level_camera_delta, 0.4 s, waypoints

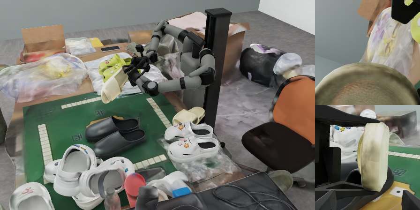R -142 775 1541, -47 -7 -88, -88 15 45, 50. L -180 770 1470, -63 3 78, 32 92 23, 76. Camera 1013, 0 56 83, 100 0 0

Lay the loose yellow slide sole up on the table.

R461498434497502496501 L500500500500500500460
